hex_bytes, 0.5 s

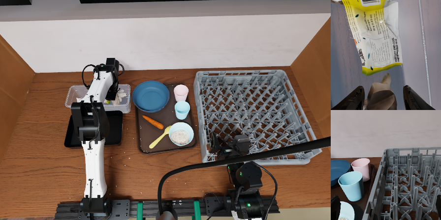R 225 649 263, -12 8 99, 99 7 12, 91. L -306 780 538, -34 93 17, 11 -14 98, 37. Camera 849, -1 87 50, 100 1 0

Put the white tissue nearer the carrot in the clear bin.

8008008008008008000007DF7F386180A7FF809ABB
